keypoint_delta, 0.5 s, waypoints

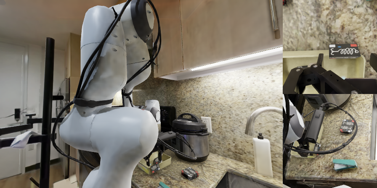R 59 343 646, 0 100 0, -83 0 -56, 78. Camera 404, 0 -6 100, 100 4 0

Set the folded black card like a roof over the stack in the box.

R501506502502501504496500496
